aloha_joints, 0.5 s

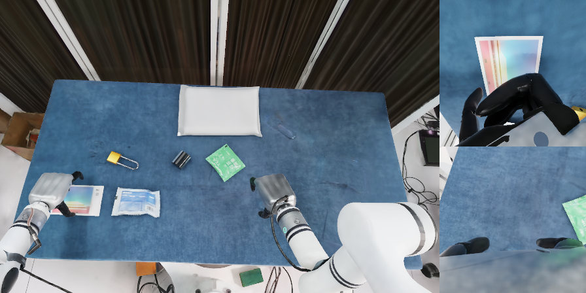R joints 96 -90 -22 -116 -6 80 -11, 374 -91 83, -13 42 -90, 96 29 -1, 59, tips -19 87 128, -31 135 143, -33 83 89, -45 83 72, -61 80 64. L joints -39 -70 21 -80 56 55 0, 376 440 28, -2 -26 -97, 100 -1 -2, 97, tips 4 72 140, 14 156 144, 23 84 90, 37 81 75, 53 79 68. Camera 199 32 885, 39 -1 -92, 4 -100 3
[-0.688, -1.225, 0.375, -1.395, 0.976, 0.965, -0.007, 0.94, 0.004, 0.072, 0.140, 0.014, 0.156, 0.144, 0.023, 0.084, 0.090, 0.037, 0.081, 0.075, 0.053, 0.079, 0.068, 1.667, -1.571, -0.379, -2.020, -0.106, 1.389, -0.187, 0.56, -0.019, 0.087, 0.128, -0.031, 0.135, 0.143, -0.033, 0.083, 0.089, -0.045, 0.083, 0.072, -0.061, 0.080, 0.064]

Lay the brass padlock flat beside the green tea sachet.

[-0.900, -1.408, 0.406, -0.811, 1.349, 0.718, -0.489, 0.54, 0.003, 0.085, 0.131, 0.017, 0.137, 0.146, 0.023, 0.084, 0.090, 0.037, 0.081, 0.075, 0.053, 0.079, 0.068, 1.667, -1.571, -0.379, -2.020, -0.106, 1.389, -0.187, 0.54, -0.019, 0.087, 0.128, -0.031, 0.135, 0.143, -0.033, 0.083, 0.089, -0.045, 0.083, 0.072, -0.061, 0.080, 0.064]
